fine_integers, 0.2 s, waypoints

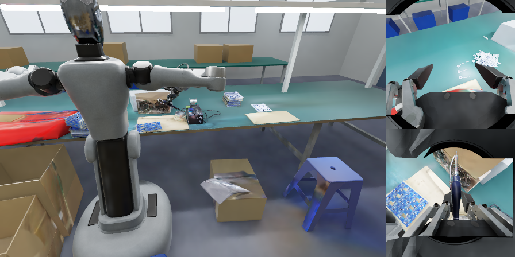R 404 -313 119, 45 46 -76, 72 -70 0, 23. L 540 465 207, 75 -28 -59, -36 -93 -2, 98. Camera -927 -322 635, 86 -12 -49, -14 -99 0
40365,-31253,11914,-25119,-10610,-9186,2274,53974,46482,20698,26254,-5035,13353,9840

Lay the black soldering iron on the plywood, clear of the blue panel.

37692,-30496,9839,-25289,-10781,-8705,0,53974,46482,20698,26254,-5035,13353,9840
